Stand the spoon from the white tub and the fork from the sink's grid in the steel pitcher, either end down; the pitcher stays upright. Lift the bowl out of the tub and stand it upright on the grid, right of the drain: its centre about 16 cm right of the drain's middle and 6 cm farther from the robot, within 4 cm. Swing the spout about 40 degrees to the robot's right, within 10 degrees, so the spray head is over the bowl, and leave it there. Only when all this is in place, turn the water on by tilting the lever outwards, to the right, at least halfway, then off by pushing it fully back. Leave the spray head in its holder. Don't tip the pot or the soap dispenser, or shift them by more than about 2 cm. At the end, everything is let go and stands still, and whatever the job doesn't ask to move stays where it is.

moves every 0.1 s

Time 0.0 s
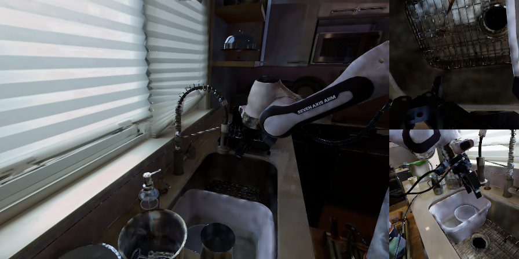C520 R554597433495594533440523423088e635500329

R503513507499502499491
R507526514499503499491
R509537521498504499493
R508533521499504499500
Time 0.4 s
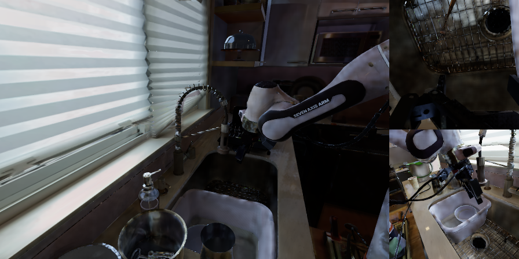C520 R555603435496595531439522424079e633500332

R509534523499505498491
R509535525499505498491
R509537528499505498493
R507529525500504499500
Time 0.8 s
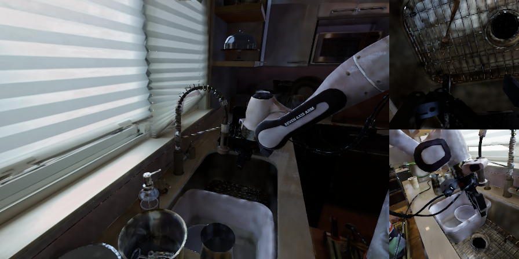C520 R559614440498596529436521426069e626500339

R507530526499505498491
R507532528499505498491
R508536530499506498494
R505530526499505499500
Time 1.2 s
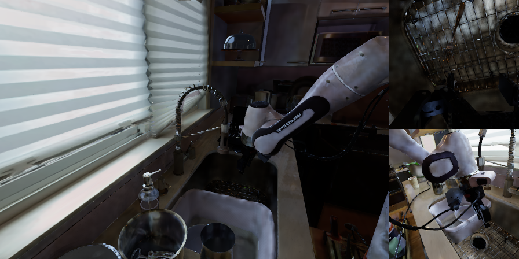C520 R562624446501596527434521428060e620501346

R505532527499505499492
R505534527498505499492
R506537529498506499492
R504531525498505500500
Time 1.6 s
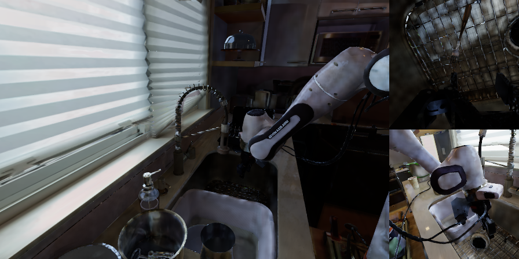C520 R565634451504597525431521431052e613504355

R504533527497505500494
R504535528496505500494
R505538530496506500495
R503531526497504500500
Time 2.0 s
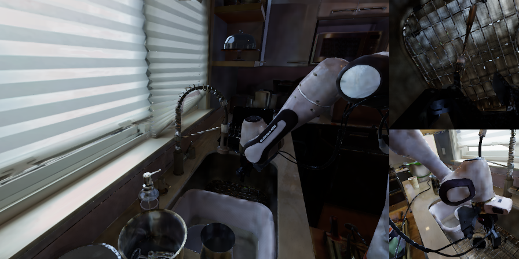C520 R567644457506598521426518435046e607509363

R502534527495504501500
R501536527494505502500
R501540529492506503500
R500533525494505503500
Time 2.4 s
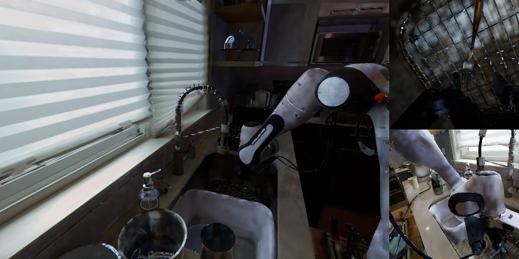C520 R569655463506599515422514439045e602515372

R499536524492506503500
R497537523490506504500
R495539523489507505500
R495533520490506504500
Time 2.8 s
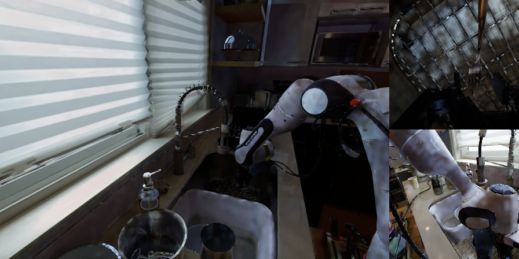C520 R570665469503600507417507444045e600523382

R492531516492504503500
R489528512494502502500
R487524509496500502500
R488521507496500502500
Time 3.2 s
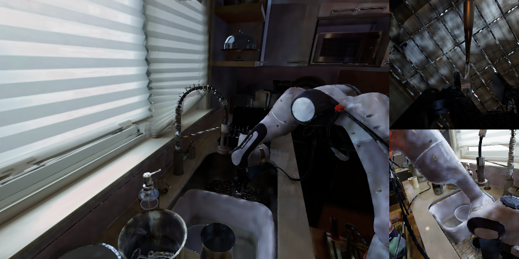C520 R569674472502600503416504446045e598530388

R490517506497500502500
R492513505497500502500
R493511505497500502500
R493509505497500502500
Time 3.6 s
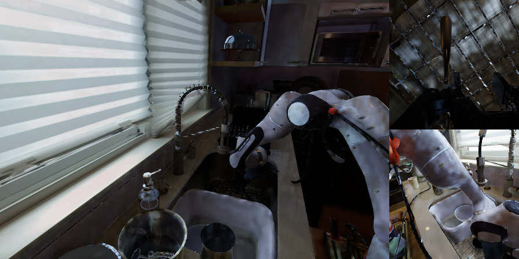C520 R568678473502600502415503447045e597534391

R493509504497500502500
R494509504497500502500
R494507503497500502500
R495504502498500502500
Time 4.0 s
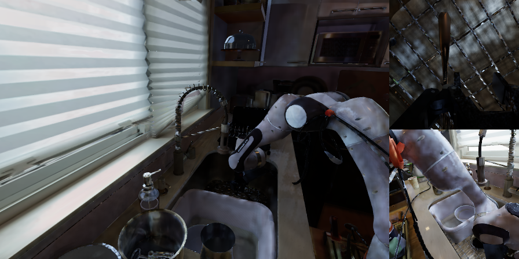C520 R567680474502600502415502447045e597536392

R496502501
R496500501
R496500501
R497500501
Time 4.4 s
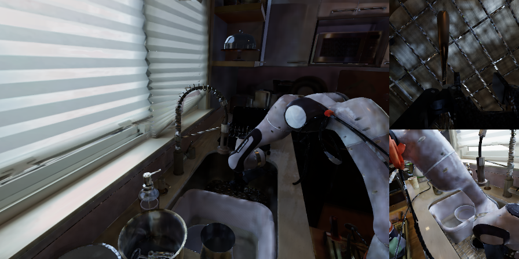C520 R566681474501600502415502447045e597536392

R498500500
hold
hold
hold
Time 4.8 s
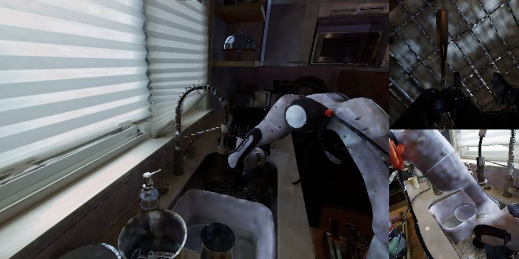C520 R566681474500600501415500447045e597536393

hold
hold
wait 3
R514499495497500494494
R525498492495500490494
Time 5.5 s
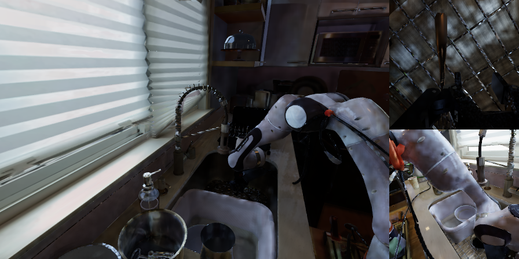C520 R567681472501600498415500447041e597536393

R532497492494500487495
R526496496497500489500
R523495496498500489500
R521495496499501490500
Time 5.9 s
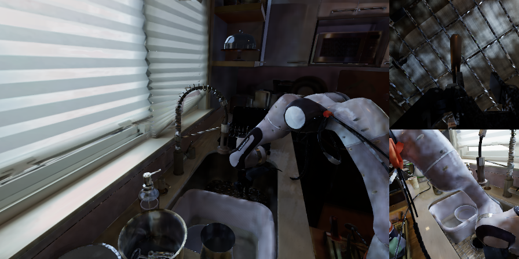C520 R574681470509599492416503446039e597536393

R521495496499501490500
R519495497499501490500
R518495498500501491500
R516495499500501491500
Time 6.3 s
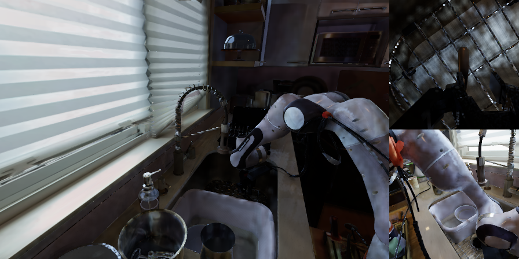C520 R578681468514598488416505446039e596536392

R515495499500501492500
R515495499500501492500
R514495500501500492500
R512496501502500493500
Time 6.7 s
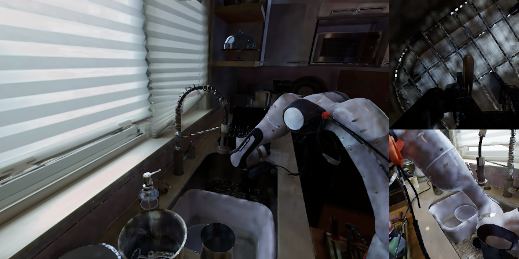C520 R581680467518597486417507445039e596536392

R509496502502501494500
R507496502502501495500
R506497502502501495500
R506497503503501496500
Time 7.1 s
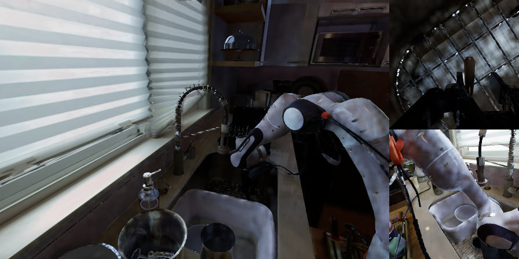C520 R581680467519597486417508445039e596536392

R506497503503501496500
R505497502502501496500
R503498501
hold
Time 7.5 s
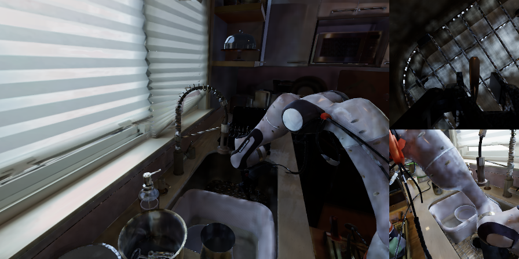C520 R583679468522597488417512446039e595536391

hold
hold
hold
hold
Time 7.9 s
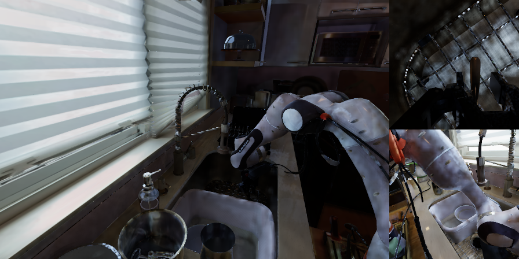C520 R583679468523597488417513446039e594536391

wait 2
R500503500
R499506500
R499507500
R499510500
R499511501
R498511502
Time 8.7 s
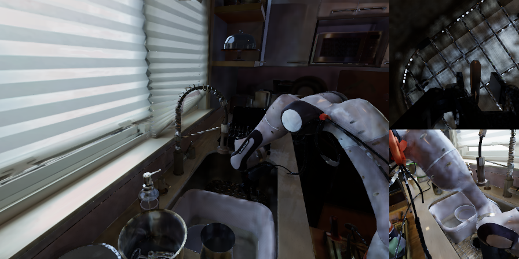C520 R584681467524596487417513446039e594537392

R497511504
R496512505
R496513506
R495514507
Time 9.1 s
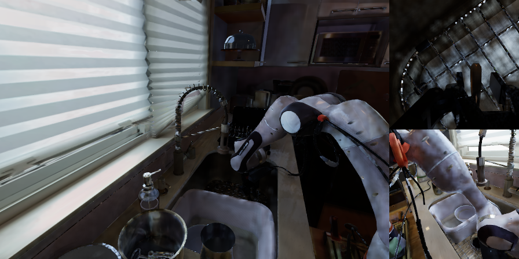C520 R584683466524596486417513446039e594538392

R495514507
R494515507502500502500
R494515507502500503500
R494515507502500503500
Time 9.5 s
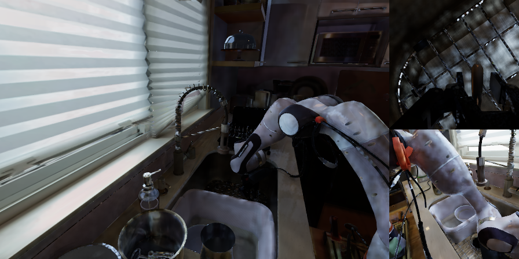C520 R584686466525596486417513446039e593540393

R494515507502501503500
R493515507502501503500
R493516507502501503500
R500500500500500500500
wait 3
R500499500500500500461
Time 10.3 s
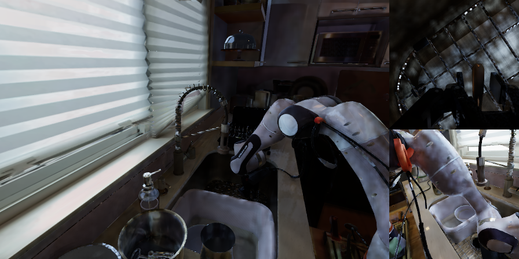C520 R584686467525596486417514446037e593540393

R500499500500500500461
R500499500500500500464
R499499500500500500474
R499499500500500500483
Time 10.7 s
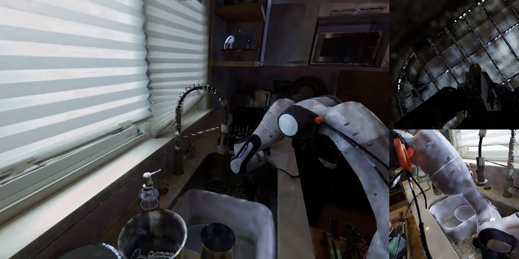C520 R584686467525596486417514446015e593540393

R499499500500500500485
R499499500500500501485
R499480499500501501485
R499461498
R495446485496505503490
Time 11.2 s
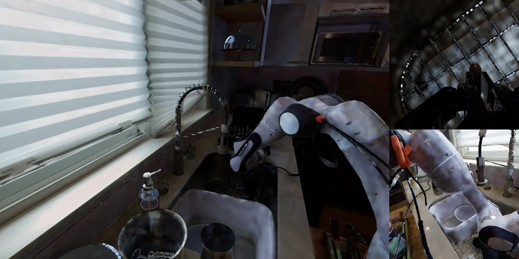C520 R584682467525596486417514446015e594538392

R493437472493509504490
R490438455489514507490
R485443443486517509490
R482447437485519510490
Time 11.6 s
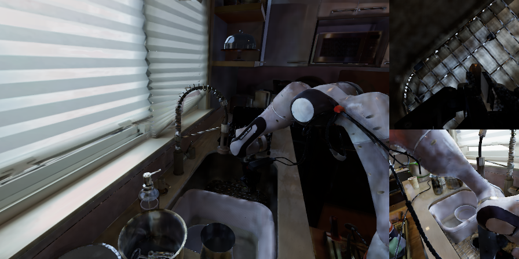C520 R581664457519594473410505456015e598527385

R481449436484519511490
R479449436485518510490
R478448438485517509490
R476447439486516508490
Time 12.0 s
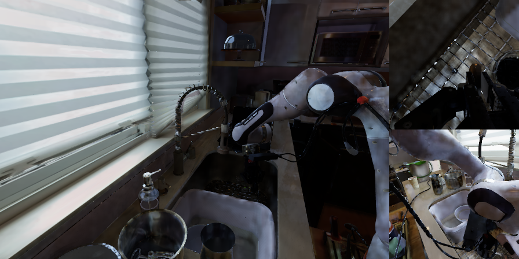C520 R575649439506589455404493472015e604518378

R474446440486515507490
R473446442486513506490
R473446443486512506490
R472446445486512505490
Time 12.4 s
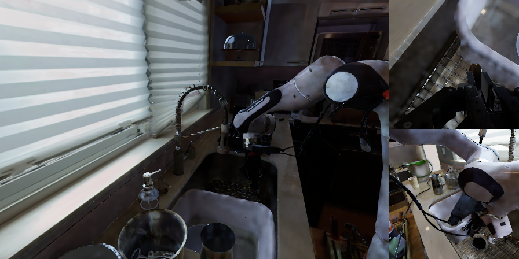C520 R568633423497581442402486485015e608512370

R471446446487511505490
R471446446487511504490
R470446447487510504490
R470446447487510504490
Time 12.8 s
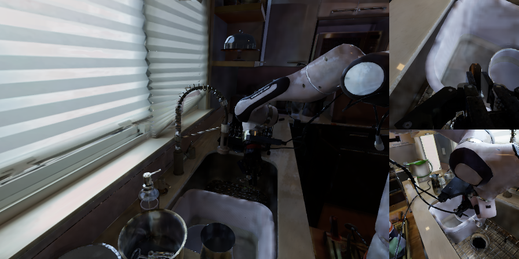C520 R560617407490572431402483496015e612507362

R469447447487509504490
R469447447487509503490
R469447447486509503490
R468447447486510503490
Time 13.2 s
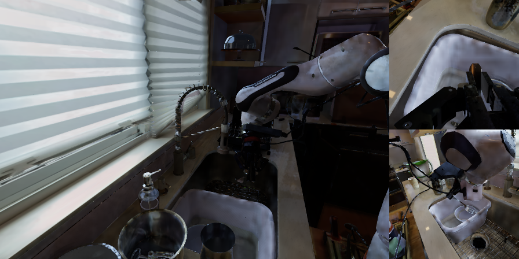C520 R552600392485561422402482505015e615504354

R469447448486510504490
R469446448487510504490
R470446449487510503490
R470446449487510503490
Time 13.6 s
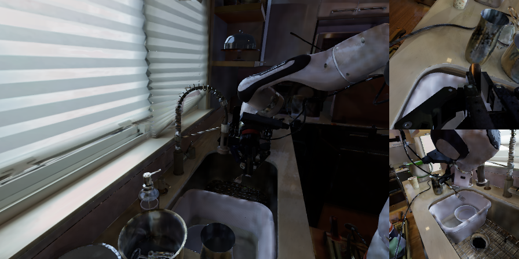C520 R543584377478548415403482515015e619501347

R470446448486510503490
R469446448486510503490
R469447448486511503490
R469448448485511502490
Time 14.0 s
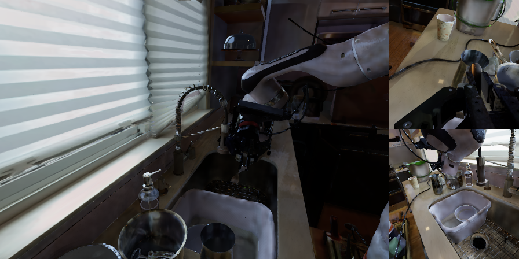C520 R535570364472537411404483523015e623500340

R470448447484510502490
R469451446483510502490
R468453445482510501490
R470463449483508500490
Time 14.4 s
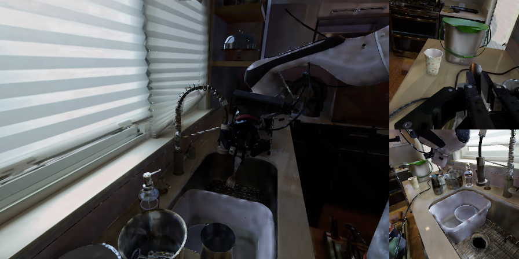C520 R526553345466520408406488532015e628499331

R472473454484507500490
R473482462485507500490
R476489475489508500490
R477495481490507499490
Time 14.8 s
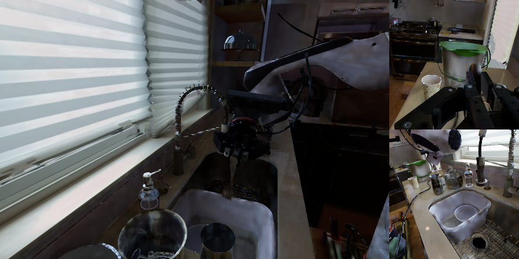C520 R520548332466507406406493534015e630500328

R479497484491507499490
R479498486491506499490
R480499487492506499490
R480499491493506499490
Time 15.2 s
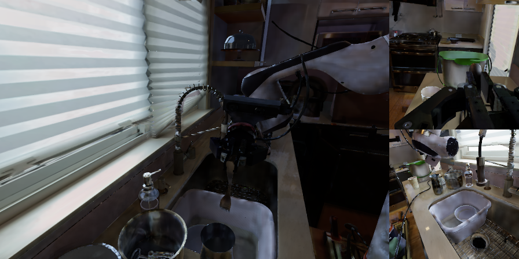C520 R517547326466500406406497534015e630500327

R481500494494506499490
R482500496495506499490
R482500497495506499490
R481500498495505499490
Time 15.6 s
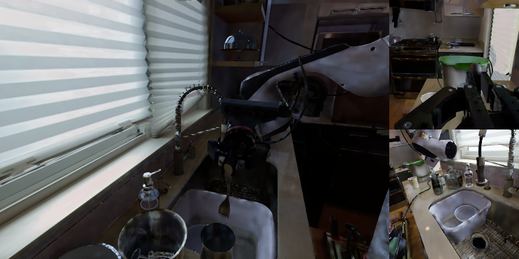C520 R516546323465497406406499535015e630500327

R481501498495505499490
R482501500496505500490
R484502503497506500490
R485501505498506500490
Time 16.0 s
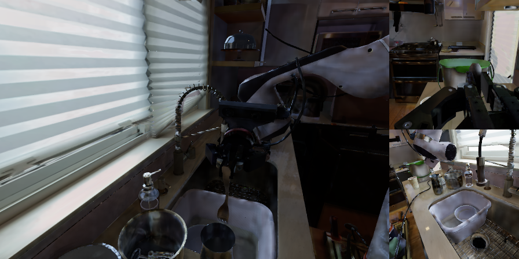C520 R515547321466495406406500534015e629500328

R486501506498506500490
R486501505498506500490
R486501505499506500490
R489501504499504500490
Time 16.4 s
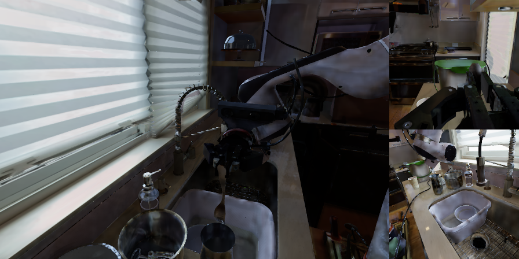C520 R513547322463494407407500537015e629500328

R493501503
R496500502
R498500501
hold
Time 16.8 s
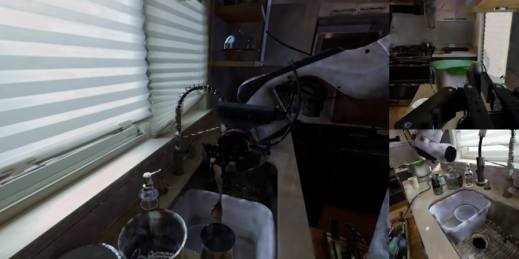C520 R511547323461493408408501539015e628500329

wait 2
R501513499498500501490
R501526498495500502490
R502540499494500503490
R503548500494500503490
R502537501495500503490
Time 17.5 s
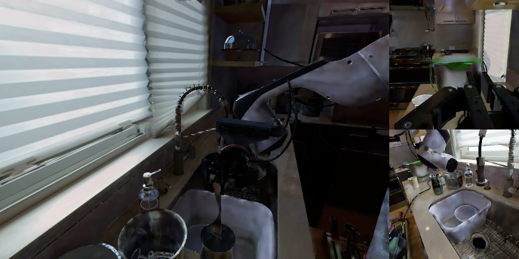C520 R511558322461489409408502539015e624500333

R503536503497500503490
R504536504498499503490
R505530503
R506535503
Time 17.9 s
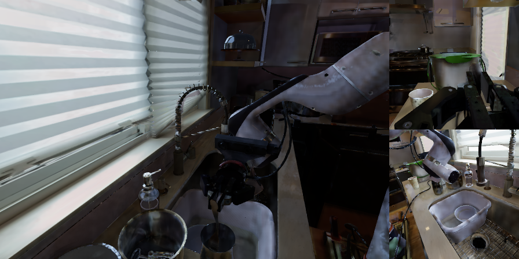C520 R511568323460486410408502540015e617501338

R508536504
R508536504
R508527504
R507523505
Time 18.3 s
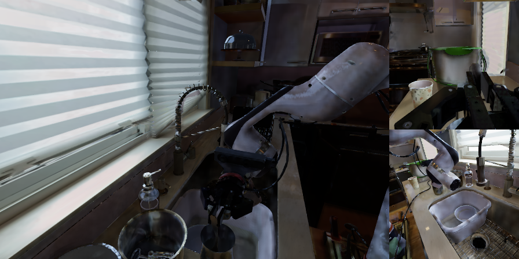C520 R511577323460485410408503540015e611502343

R507520505
R507518506502499502490
R507516506502498502490
R507514506502498502490
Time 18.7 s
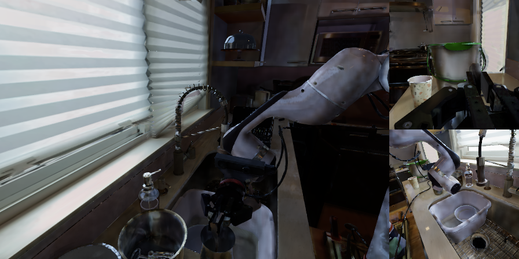C520 R511581323460485410409503540015e609503346

R507513505502498502490
R506512505502498502490
R506512505502498502490
R506511506502498502490
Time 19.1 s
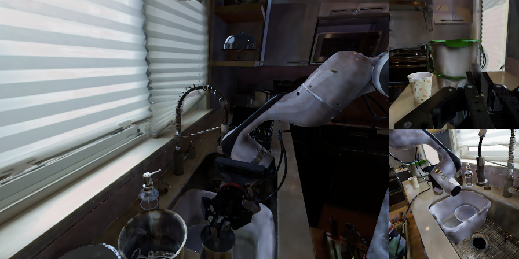C520 R512585324460485410409502541015e607504347

R506508505502498502519
R506505505502498502519
R507503505502498501519
R507503504502498501511
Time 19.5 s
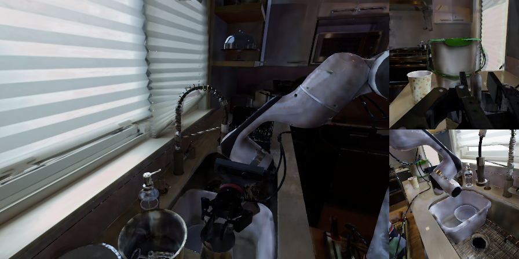C520 R512586324460485410409502540033e606504348

R507503504502498501500
R506502504
R504500503
R502499502
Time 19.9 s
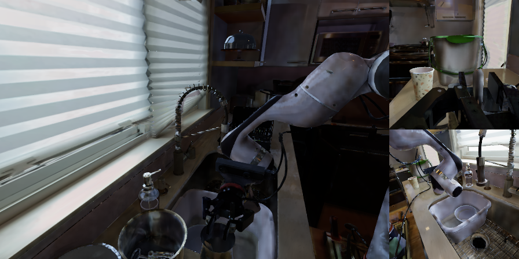C520 R513587325461487409408501539034e606504349

hold
hold
hold
hold
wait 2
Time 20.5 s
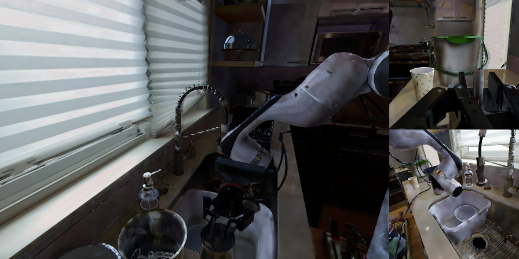C520 R513586325461487409408501539034e606504349

hold
hold
R506497513501500501500
R512493526503500501500
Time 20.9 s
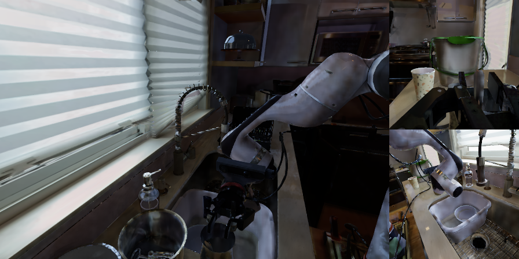C520 R514586326462487409408500539034e606504349

R516490538504500500500
R512491532503500500500
R514495526510500500500
R516500520518499500500
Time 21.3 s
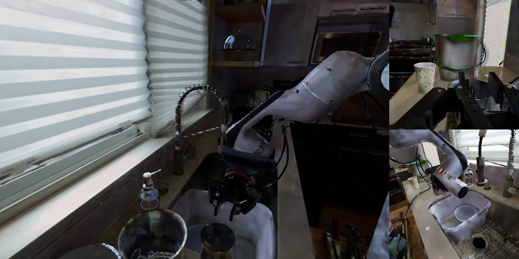C520 R519585337462491408408497538034e609504350

R517507517524498500500
R516513517528499501500
R516522518530498501500
R516530520530497501500
